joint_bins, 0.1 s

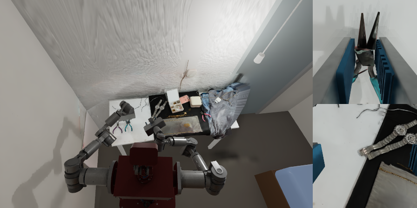R joints 155 -105 18 95 19 -101 -131, 434 -9 199, 68 23 -70, 51 -83 22, 73. L joints -140 -103 131 -48 -23 94 -55, 502 196 27, 1 -1 -100, 27 -96 1, 17. Camera -122 -37 1321, 54 -1 -84, 2 -100 3

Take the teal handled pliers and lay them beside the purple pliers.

128 128 128 128 128 128 128 255 128 130 132 128 124 127 127 0
